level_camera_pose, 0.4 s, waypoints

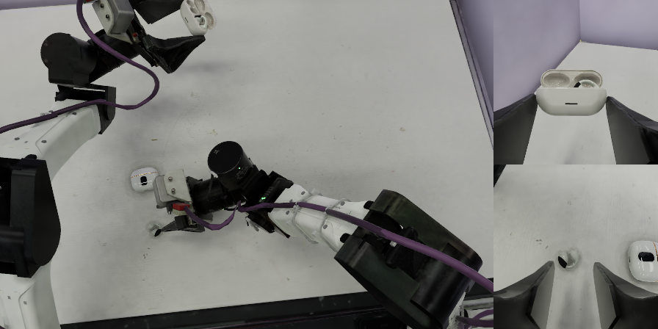R -149 707 102, -93 27 -27, -28 0 96, 37. L -97 555 409, 88 -22 43, 45 6 -89, 68. Camera 771, 0 96 27, 100 0 0
R463677275407527473472500596037 L476639352588478543545506411068

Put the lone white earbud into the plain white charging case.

R459679274408523469468501595038 L474644356588480544545501411027
